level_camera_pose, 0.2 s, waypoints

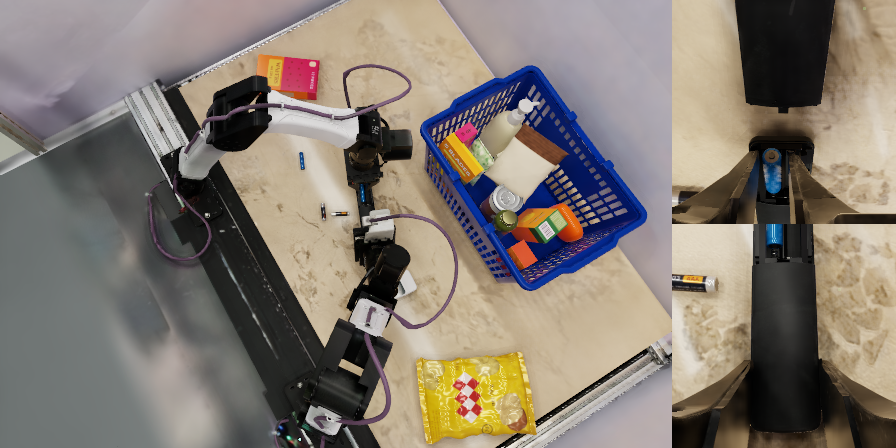R 73 1165 270, -10 48 87, 99 0 12, 38. L 53 1159 388, -2 100 9, 99 1 13, 17. Camera 1184, -1 97 24, 100 1 0
R518791318490548587599500512038 L513790347498600509599501513017

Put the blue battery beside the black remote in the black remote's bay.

R518791318490548587599500512000 L513787348499600500599501512024
